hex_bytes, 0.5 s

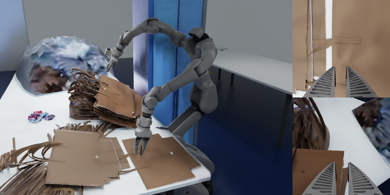R -350 559 2281, -49 81 33, -7 -41 91, 33. L -47 867 1375, -20 97 -14, 91 24 34, 29. Camera 920, 0 34 94, 100 0 0

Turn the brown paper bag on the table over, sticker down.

800800800800800800B5F800731872800800800C00
